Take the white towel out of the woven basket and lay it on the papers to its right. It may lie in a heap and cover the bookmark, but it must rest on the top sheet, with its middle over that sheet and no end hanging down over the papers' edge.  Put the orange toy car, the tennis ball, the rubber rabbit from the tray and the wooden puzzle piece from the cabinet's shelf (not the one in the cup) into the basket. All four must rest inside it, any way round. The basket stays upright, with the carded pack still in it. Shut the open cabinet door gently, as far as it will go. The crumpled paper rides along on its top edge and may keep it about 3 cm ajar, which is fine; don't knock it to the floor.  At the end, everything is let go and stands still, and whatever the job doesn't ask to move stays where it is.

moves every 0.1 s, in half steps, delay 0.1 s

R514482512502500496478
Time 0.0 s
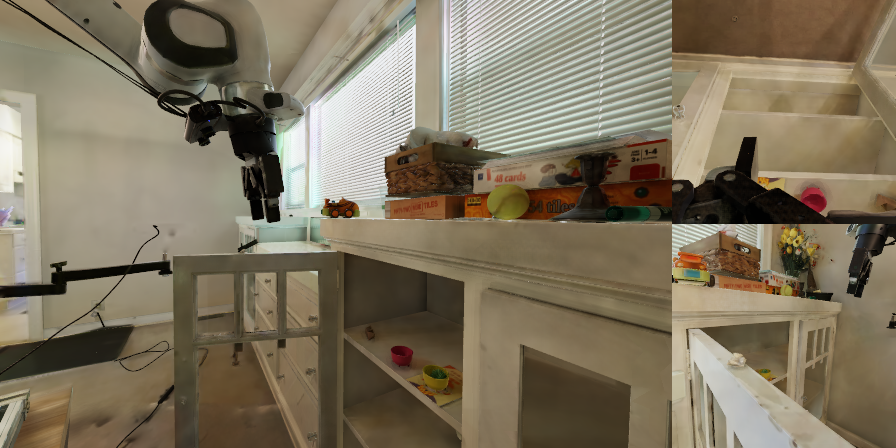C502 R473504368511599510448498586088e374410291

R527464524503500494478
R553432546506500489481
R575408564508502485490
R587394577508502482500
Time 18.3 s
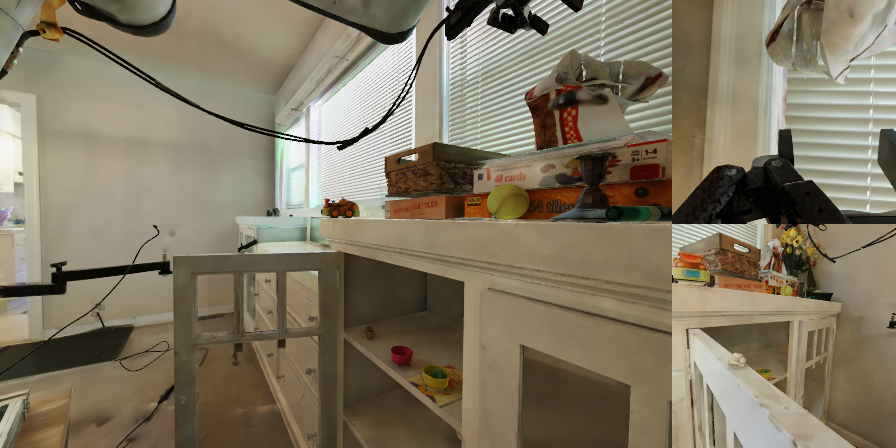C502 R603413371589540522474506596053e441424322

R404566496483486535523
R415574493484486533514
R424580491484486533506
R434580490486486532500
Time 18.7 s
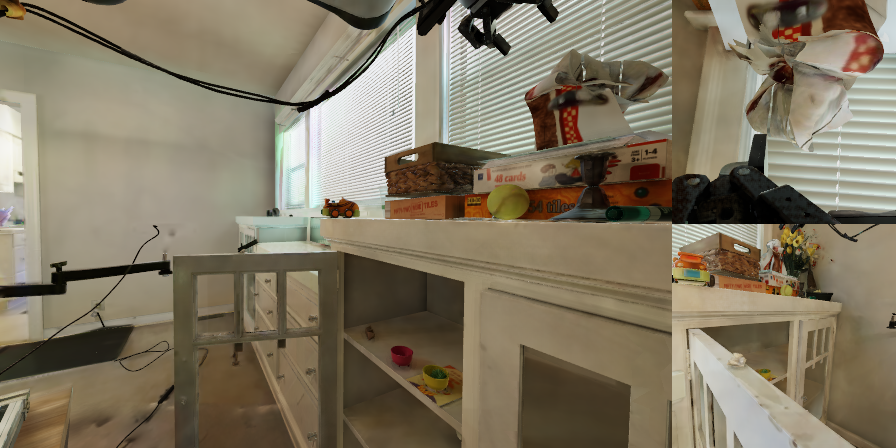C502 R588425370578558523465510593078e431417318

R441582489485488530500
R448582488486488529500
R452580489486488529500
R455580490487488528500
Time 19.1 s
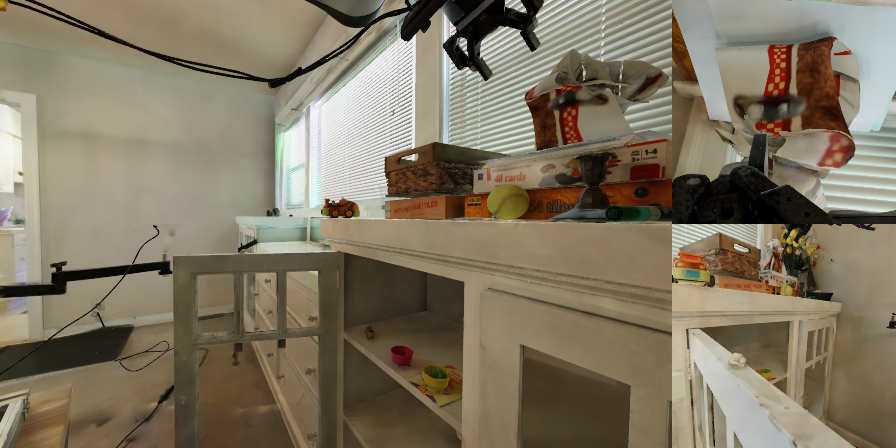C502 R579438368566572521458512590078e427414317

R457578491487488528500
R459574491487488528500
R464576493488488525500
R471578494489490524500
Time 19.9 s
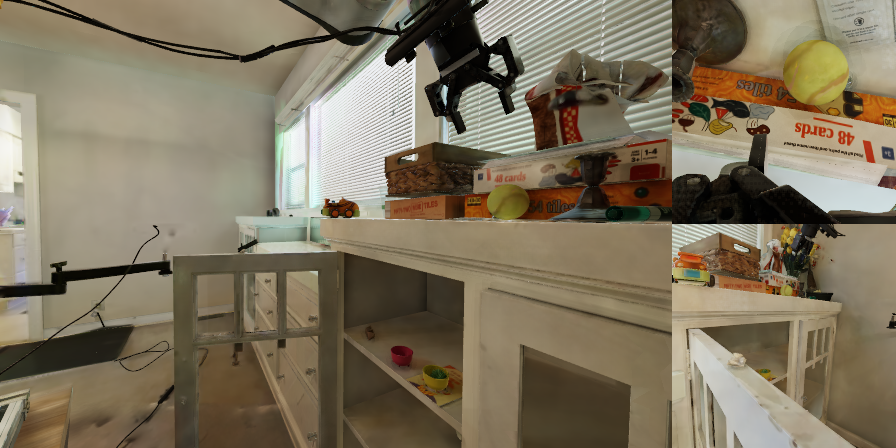C502 R567465365544589515446513583078e426414317

R526558511498498507500
R528536513
R531524513
R533516513
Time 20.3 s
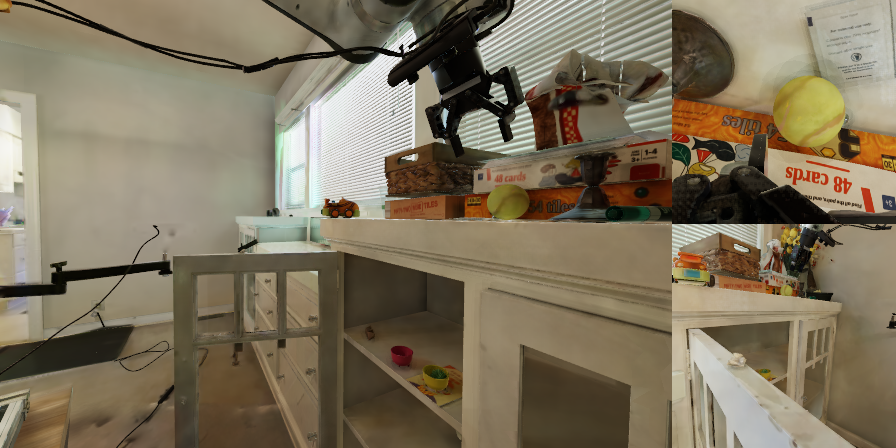C502 R567473365539591514444512582078e428415317

R536514513
R539514513
R540512515
R542512513503500494500
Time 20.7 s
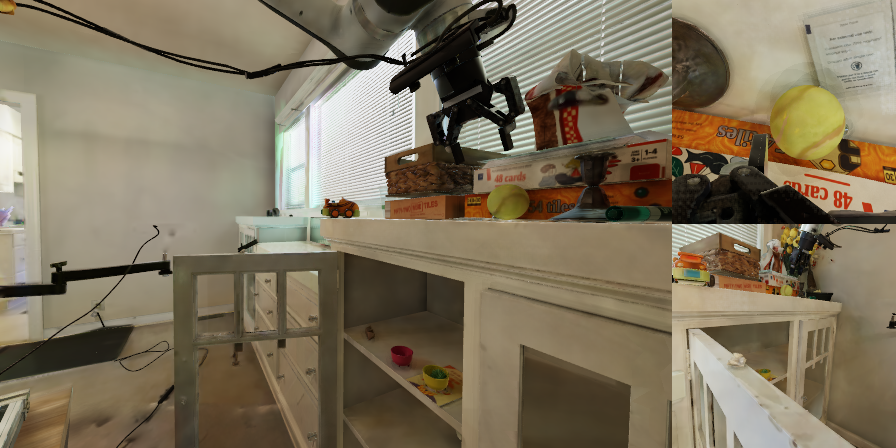C502 R568476365538591514444511582078e430416318

R542510513503500494500
R542510513503500494500
R539504513503500494500
R539498513505500493500
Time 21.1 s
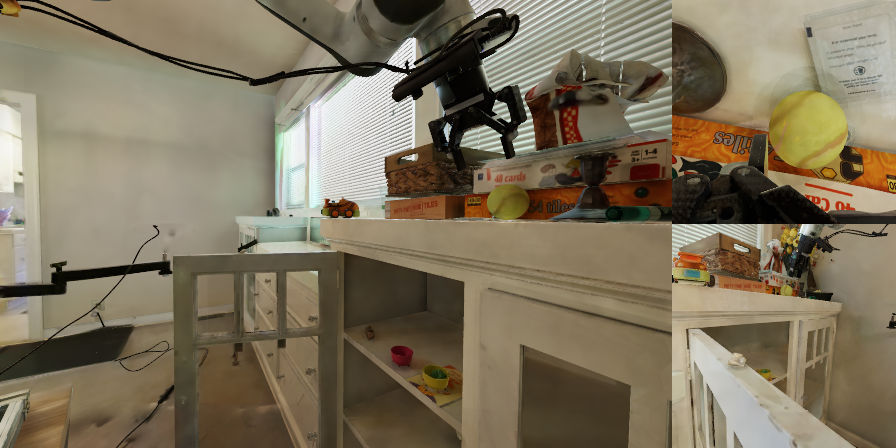C502 R569479366538592514444511582078e431417318

R536494513505500493500
R535490511505502493500
R535492511505502493500
R535492511503502494500
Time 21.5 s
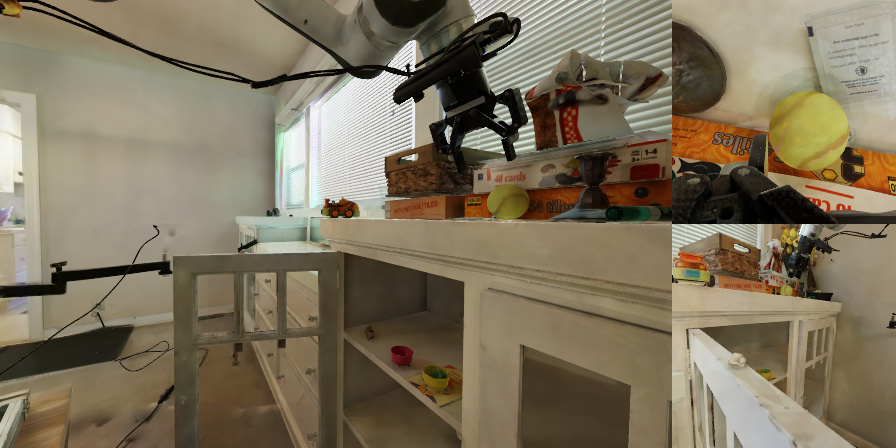C502 R569480366539591514443511582078e432417318

R531494510
R524494508
R518496505
R510496502
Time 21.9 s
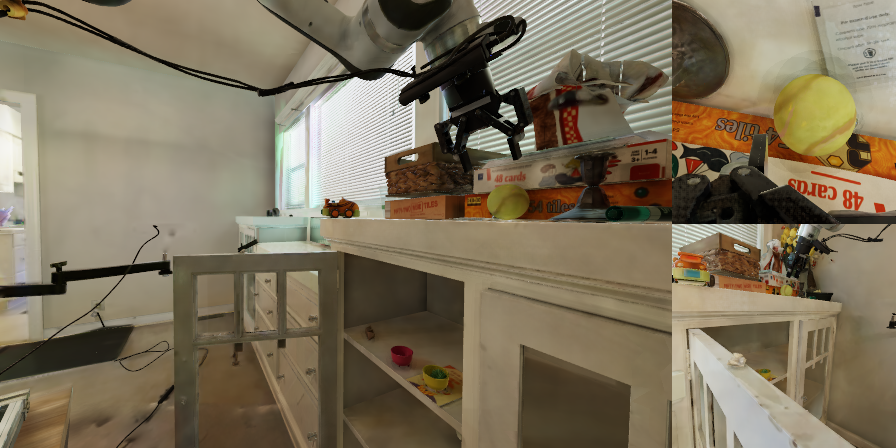C502 R573479367540590515444512582078e433418319

hold
hold
R494500500
R493500498
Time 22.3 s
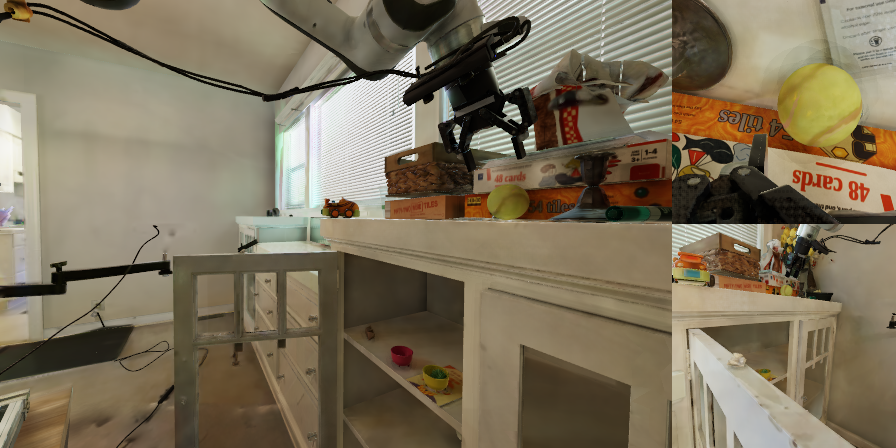C502 R574479367541590515444511582078e435419319

R493502498
R494502497
R493502495
R493502495
R493502495
R493502495
R504528499
R517556501
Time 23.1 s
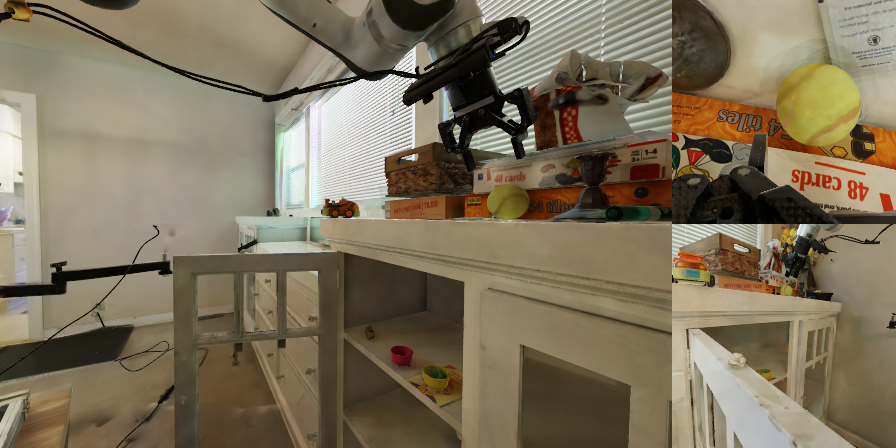C502 R574479368540590515444511582078e435420319

R521566502
R532568506
R536560507
R538554509
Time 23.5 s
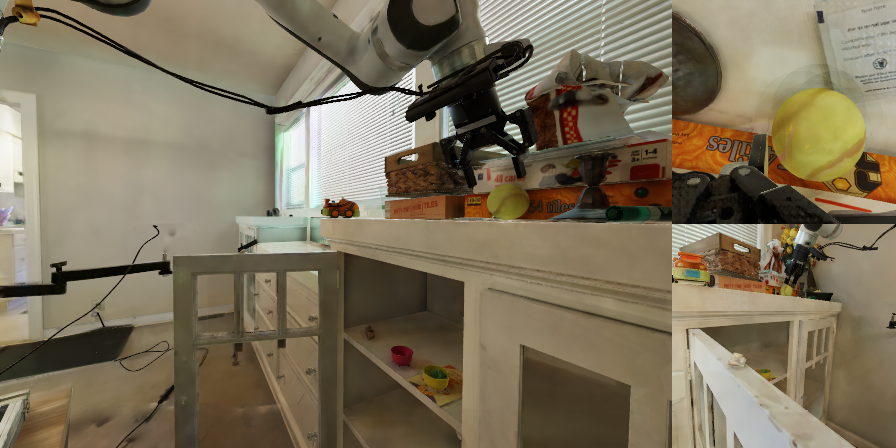C502 R575488368538591514444511582078e437421320

R538550509
R536538507
R534528507
R529516506
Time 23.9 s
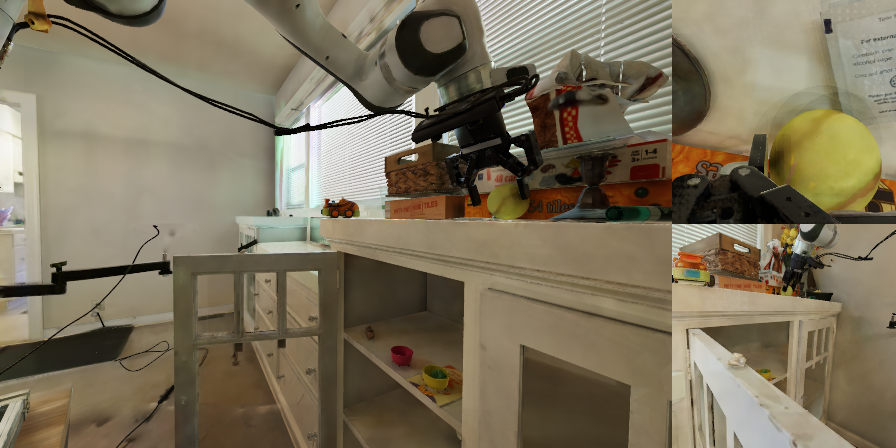C502 R577496369538591514444510582078e441424321

R527506505503500494500
R525500504503500494500
R522496504
R522496504
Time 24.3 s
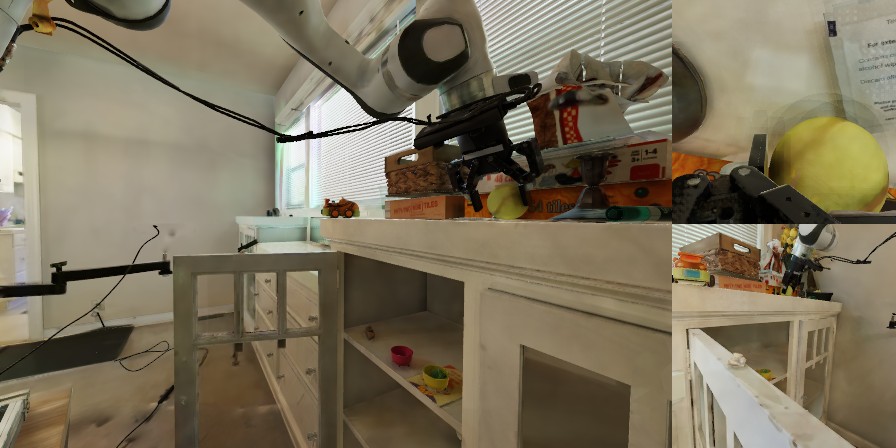C502 R578497369538591514444510582078e442425321

R521496505
R521498505502500496460
R518500505502500496460
R514500503500500497460
R508500500500500497460
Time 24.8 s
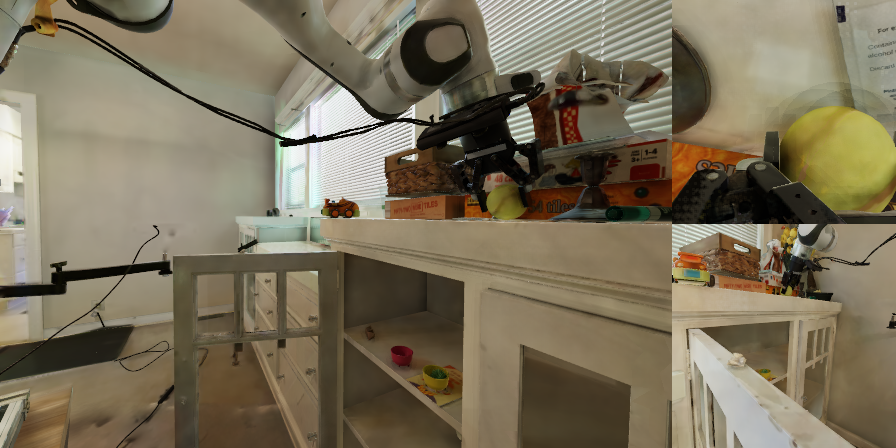C502 R581497369540591515444511582062e443425321

R503500500500500500460
R499500499500500500460
R499500499500500500460
hold
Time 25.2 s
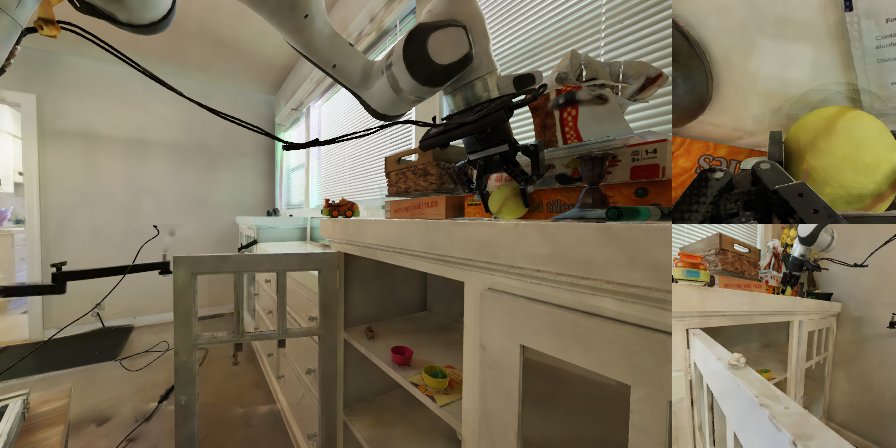C502 R581497369540590515444511582062e443426321

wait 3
R485474498
R472448493
R462418494499494499490
R449396495497490497490
R440380509492476494490
R434374523489464491490
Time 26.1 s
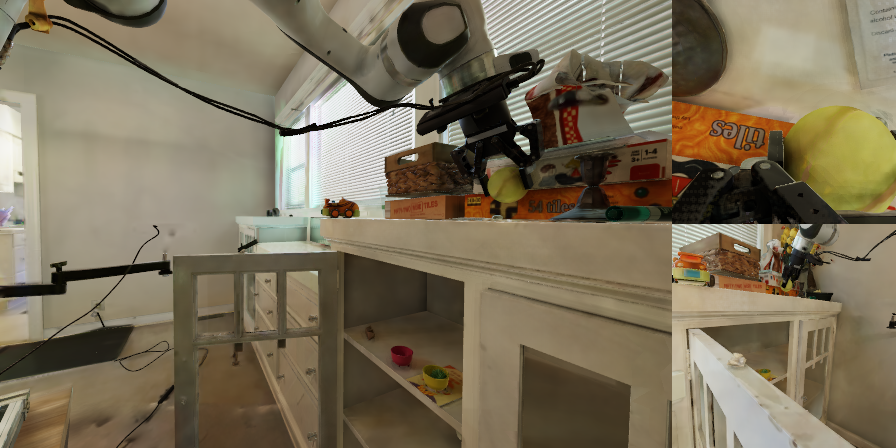C502 R580485370544589516442514580062e439422320

R432376535486456488490
R433382542484452485490
R437388544485450484490
R440392544484448482490
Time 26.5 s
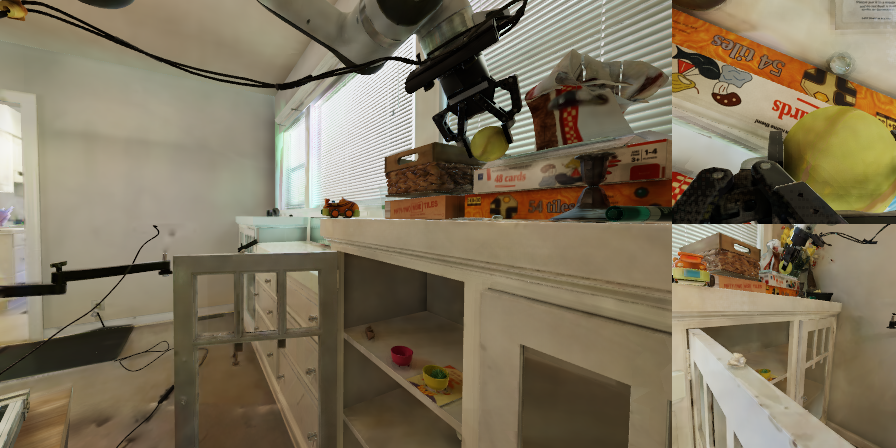C502 R574465376549585520428526565062e432418319

R441392543482448484490
R443390544482448484490
R449404539486454488490
R457418534489462491490
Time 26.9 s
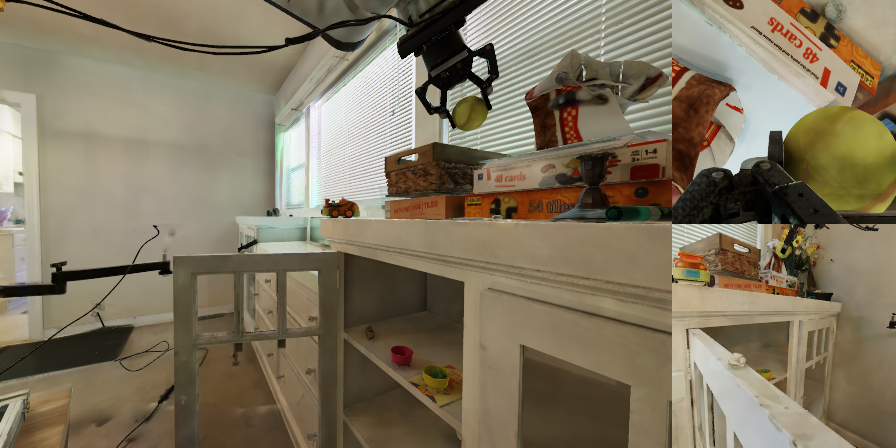C502 R569451382552582525419537546062e427415319

R468450518493474495490
R477476510494484500490
R483492505497490503490
R483498505498494504490
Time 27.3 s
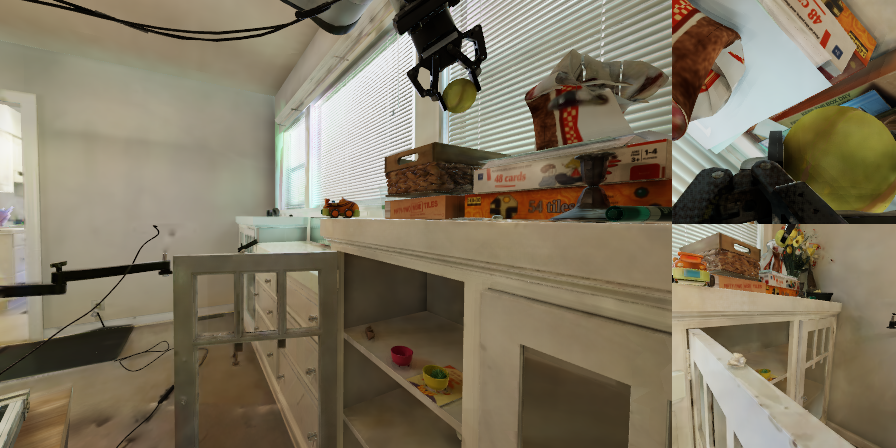C502 R567443385553580528417543535062e425414319

R484498504498494504490
R484498504498496504490
R487496504
R490494501
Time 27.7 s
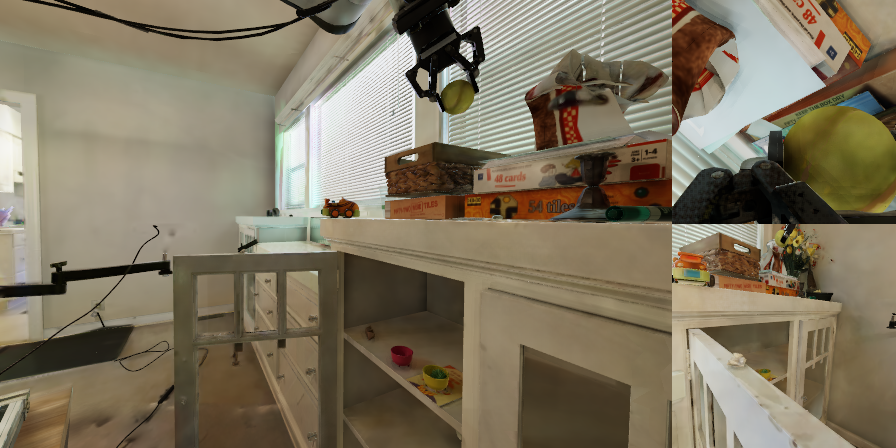C502 R565444385551581528416542533062e425414319

R494496497
R496498496
R499500496
hold
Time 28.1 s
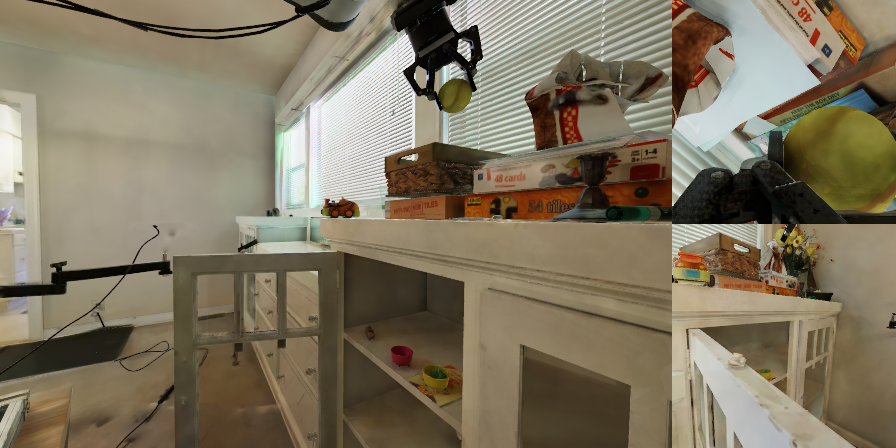C502 R565443385551581529415541533062e425414318

hold
hold
R500500524495488491490
R502496547488476484490
R505494568483466475490
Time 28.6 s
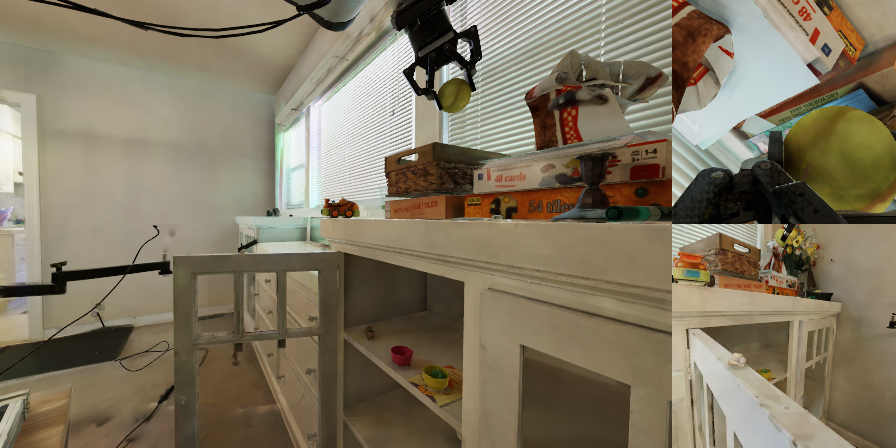C502 R564443387551581529414543528062e425414319

R512494578480462469490
R519496583479460465490
R523498582478460464490
R525498580478460464490
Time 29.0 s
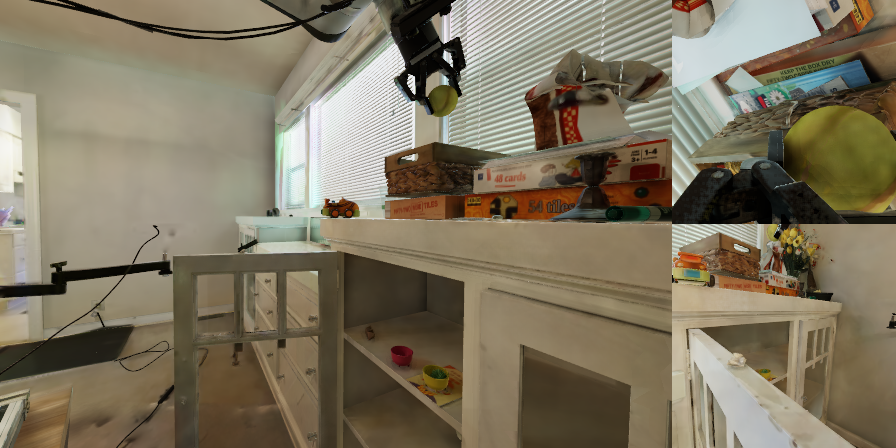C502 R563441397554578533416554509062e425414320

R523498579478460464490
R523494579478458464490
R525492580478458464490
R526490582478458464490
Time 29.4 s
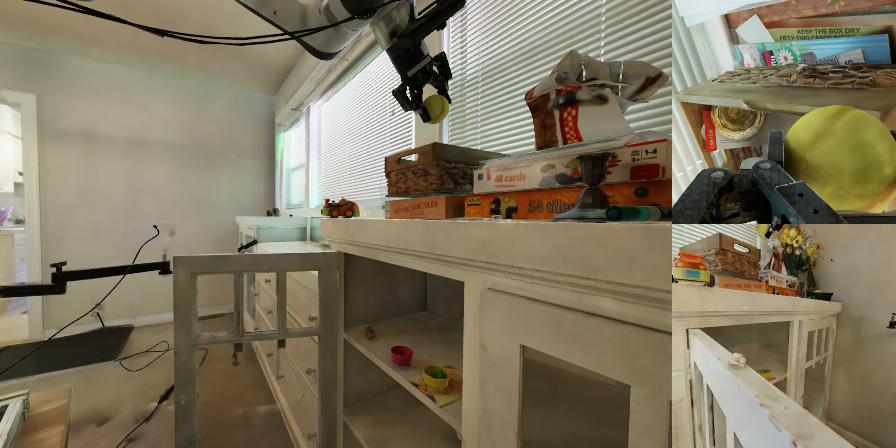C502 R563441408557573537426566485062e427416323

R527488583478458464490
R527488586479458462490
R529488588479458462490
R530488589479458462490
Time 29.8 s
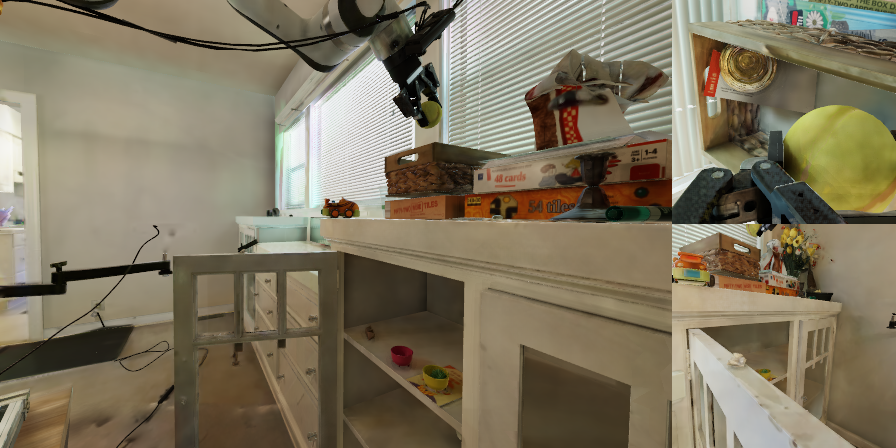C502 R564440420559568543445573459062e430418325

R529488590479458462490
R530490595480458464490
R531492596480458464490
R535500601482460462490
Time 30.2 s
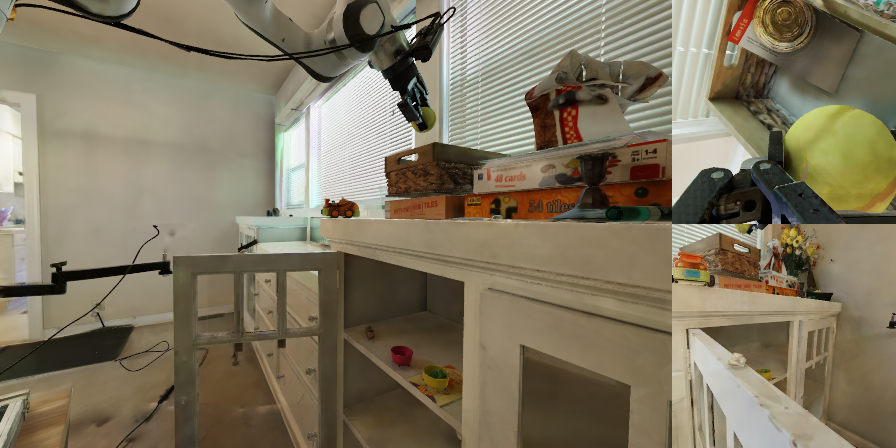C502 R564439429559565548464574443062e434421328

R539508605483460464490
R547530601487466468490
R554546594490472474490
R559554585494480478490
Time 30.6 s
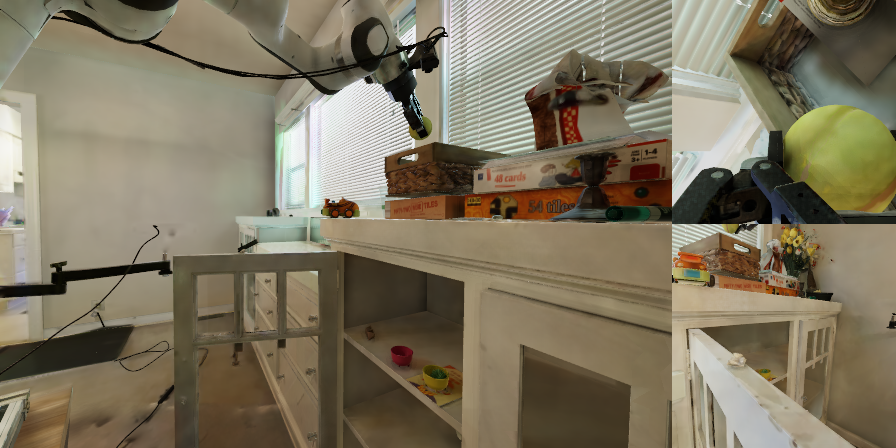C502 R566441441557562553487571431062e441428333

R562564573498488483490
R559570565501494486490
R558574558503498489490
R552572550503500489490
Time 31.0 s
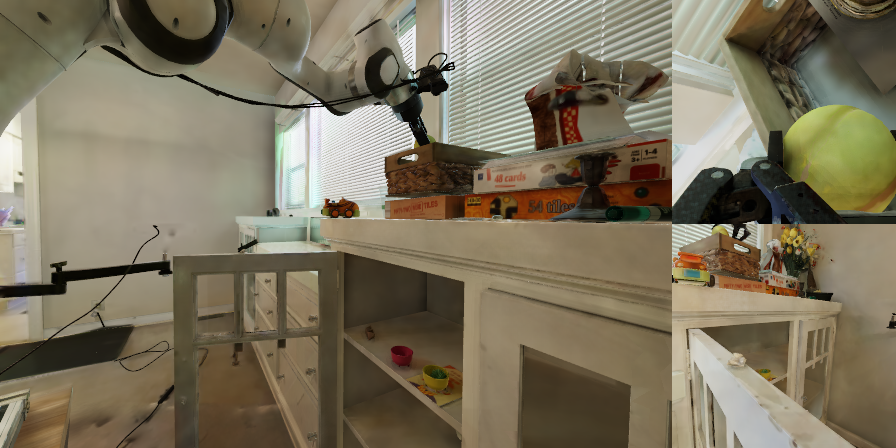C502 R574454450556562555495569428062e449439340

R545564543503500489490
R539554537503500489490
R533542533502502490490
R527532529502502490490
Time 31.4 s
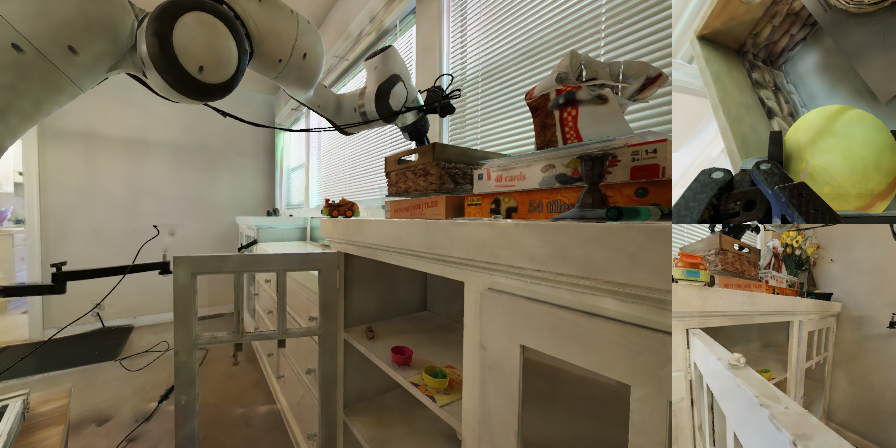C502 R578464453556561556495570429062e453447343

R521524526502502490490
R517516525500502489490
R515514522500502489490
R515516522499502490490
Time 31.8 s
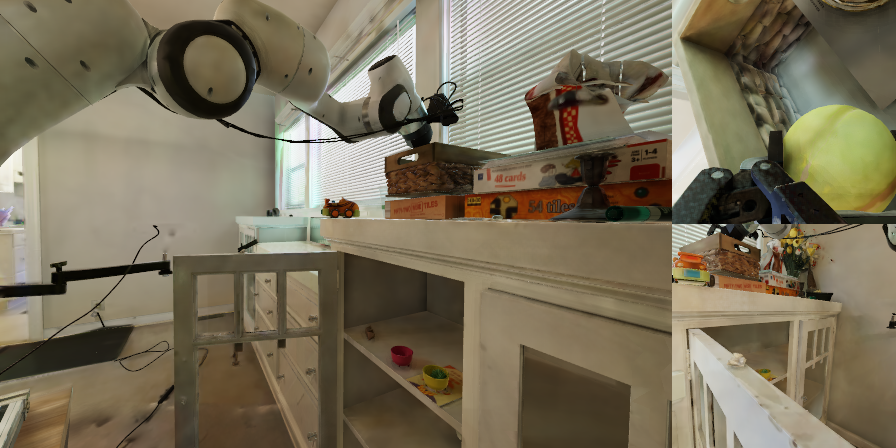C502 R580467454556561556495570429062e454451345

R513518520499502490490
R515520522499502490490
R513520520499502490490
R510516520500502492490
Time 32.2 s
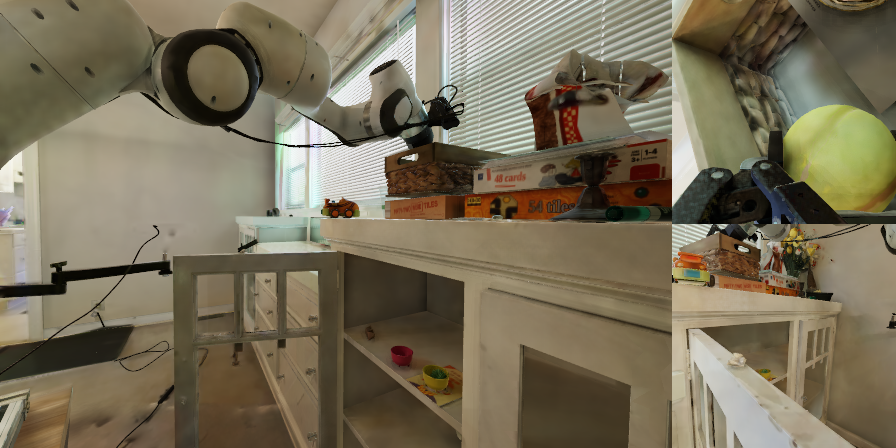C502 R581469454556561556495570429062e455452345

R509510519500500492490
R508504520499500490490
R506502519500500492490
R505502520500502492490
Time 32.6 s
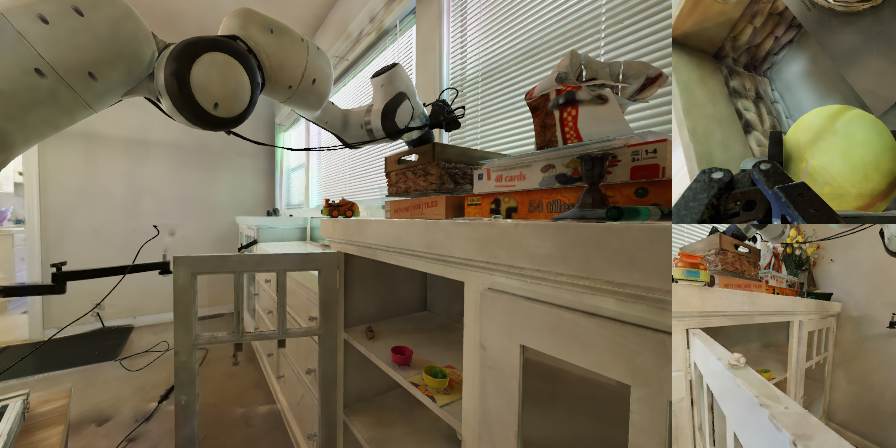C502 R582470455556561556496570429062e455454346

R503504519500502492490
R504506516500502492490
R504504510
R504502504
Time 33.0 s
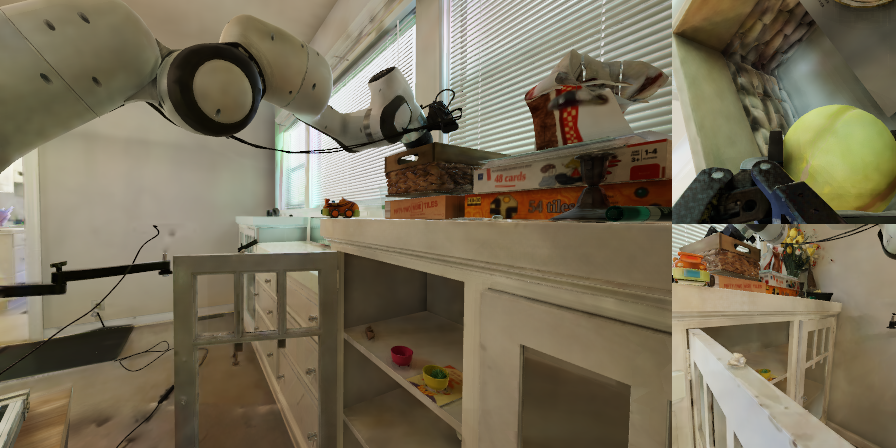C502 R582470457558559557499570428062e455455347

R503498497
R503496494
R502496496
hold
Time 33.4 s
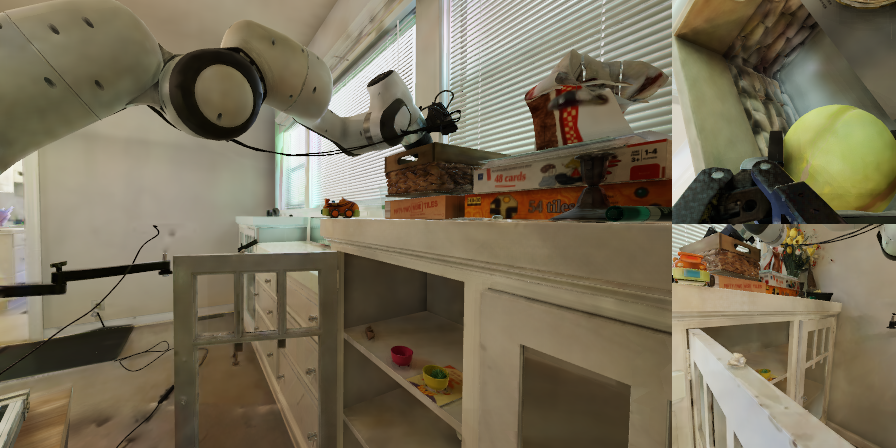C502 R583470457559558556499570429062e455456348

hold
R497502500
R497504500
R497504500
R497504500
R497504500499500501514
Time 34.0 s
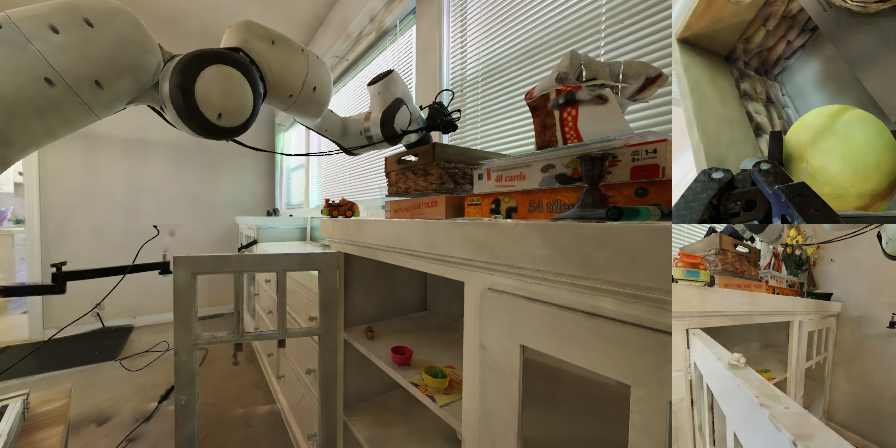C502 R583470457559558556498571429062e455456348

R497504500499500501510
R497504500499500501510
R497504500
R497504500
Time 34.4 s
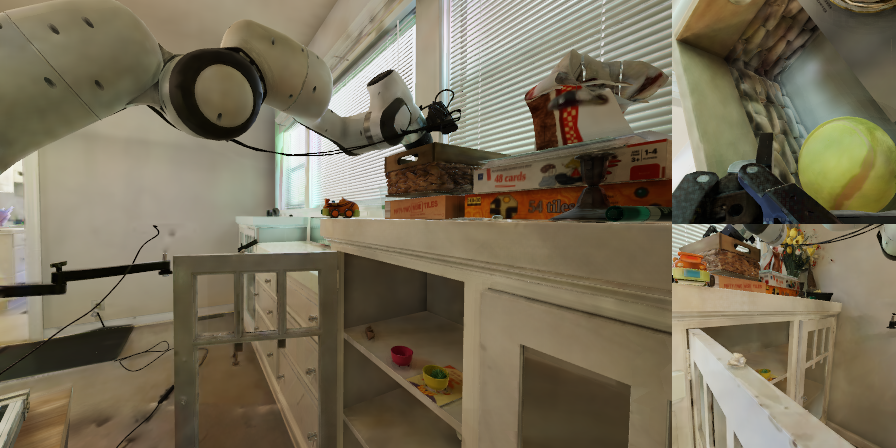C502 R583470457559558556498571429072e455456348

R499504499
R497504497
R497502497
hold
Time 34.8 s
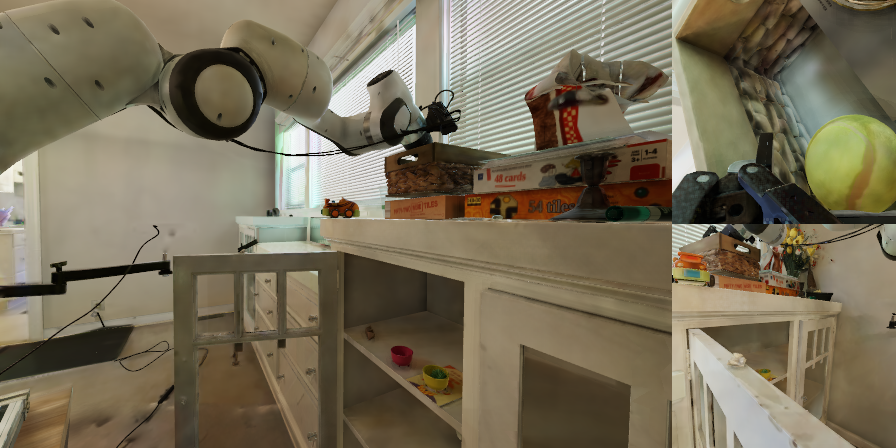C502 R582470457559558556498571429072e455456348

hold
hold
R492474494
R485450489
R478428485
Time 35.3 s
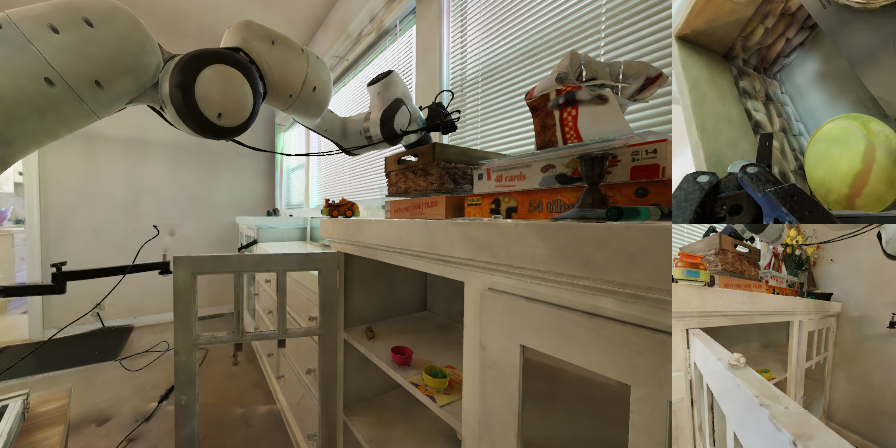C502 R582469457559558556498571429072e455455348

R470414482
R460394474
R451380467
R447382451498500504500
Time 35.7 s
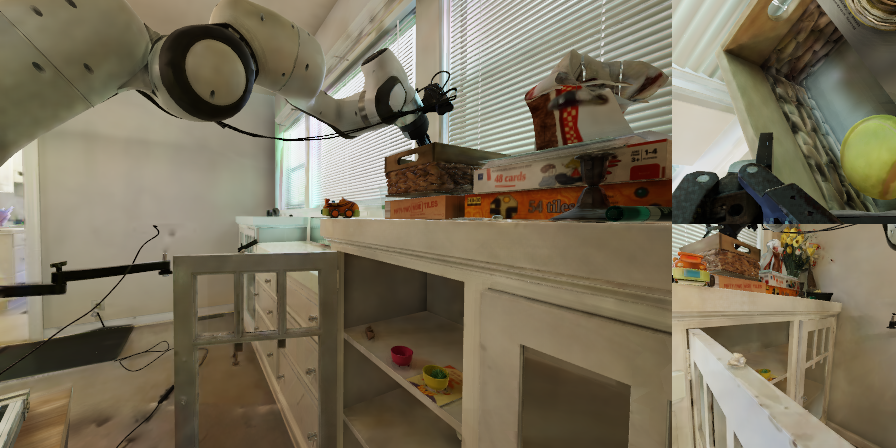C502 R579456455560557556498570429072e452449346

R446390438500502506500
R454424423500506508500
R459454413501508510500
R463478412501510510500
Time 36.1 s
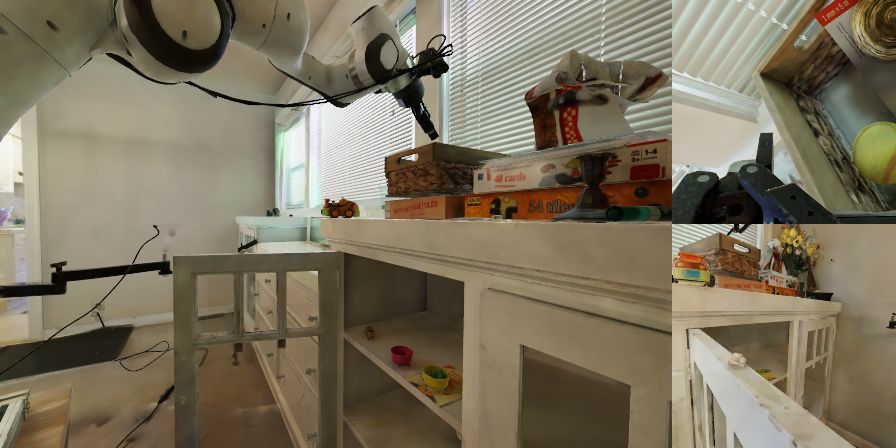C502 R575438446563557553496570429072e447437340

R467496408501512510500
R470502408502512509500
R471504410504514507500
R476504408505514506500
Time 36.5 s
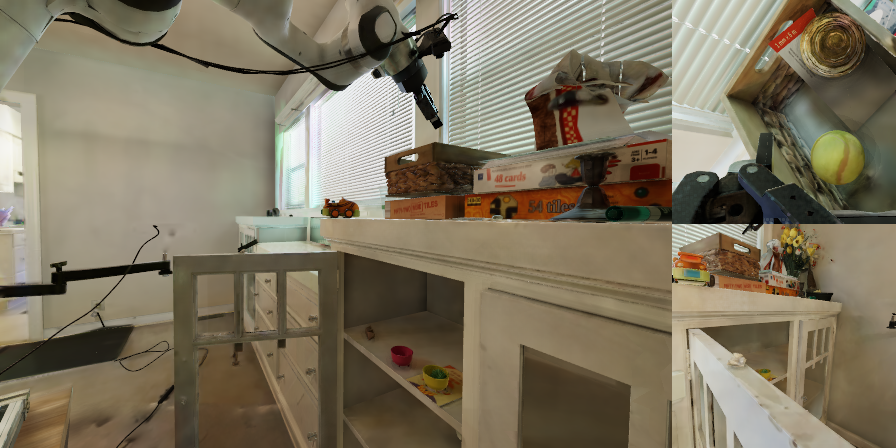C502 R573437431564561547487568428072e440427331

R477502407504514504500
R479500408504514504500
R480498410506516503500
R483498410506516503500
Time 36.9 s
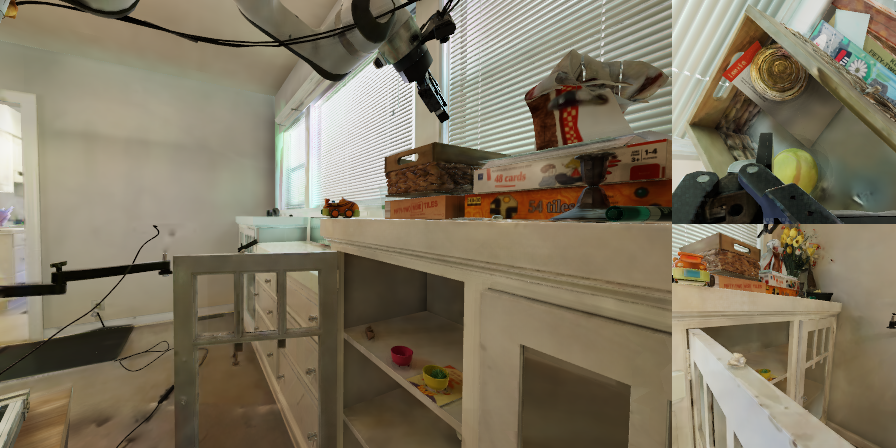C502 R572438414566564539477567430072e433419324

R484498414506514503500
R487498414506514503500
R491500416507514502500
R494500419506514500500
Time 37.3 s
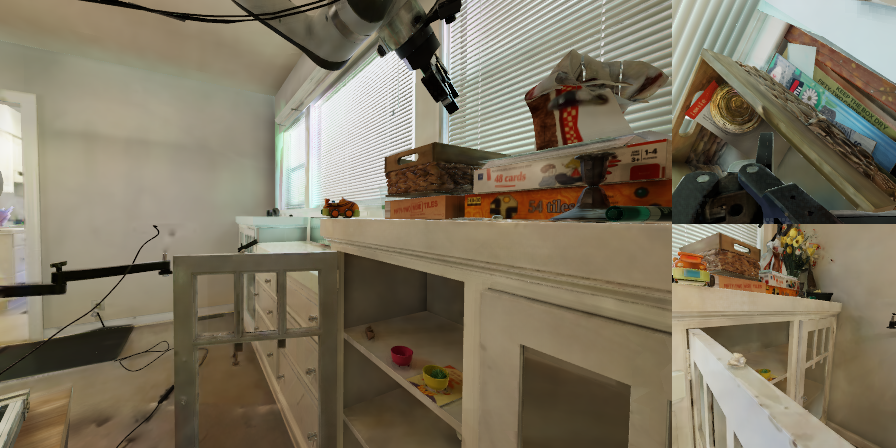C502 R572439400568566533469566432072e427415320

R499502422506514500506
R502502425506514500507
R505502428507512502505
R509504427507512502500
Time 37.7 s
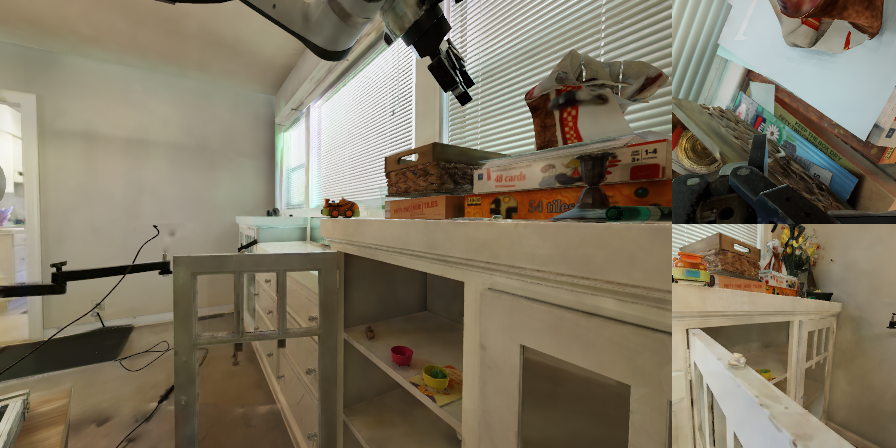C502 R573441383569568525460565435078e423413317

R512504427506512500500
R514506430506512500500
R517508433506512500500
R518508434506512500500
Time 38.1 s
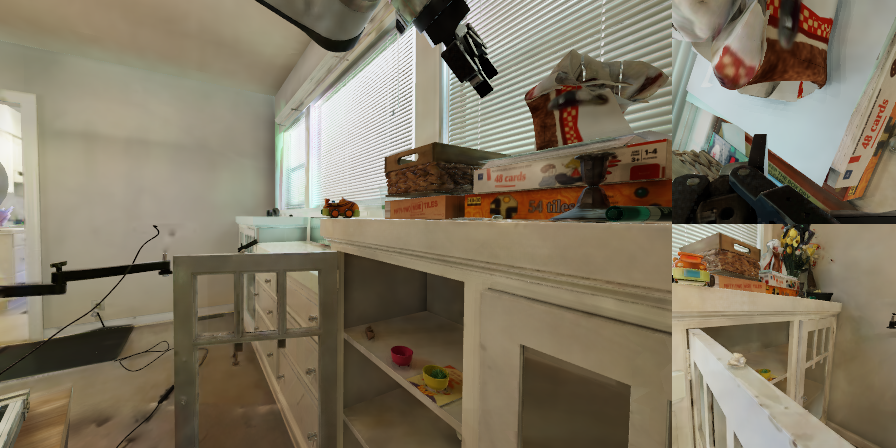C502 R575443370570569519453564439078e421412315

R521508437506512500500
R525508436504512502500
R528510436504512502500
R530510438504512502500
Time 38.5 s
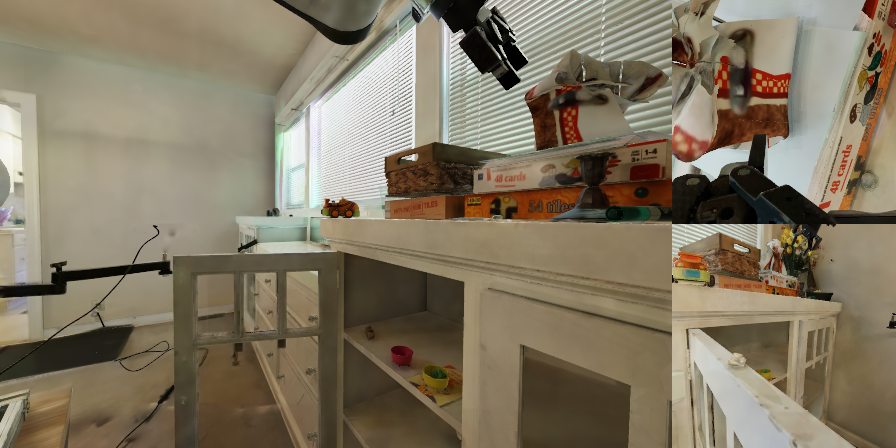C502 R579446355570570512446563445078e421412313

R535514438503514503500
R539518439503514503500
R544518441501512501500
R549518441500512503500
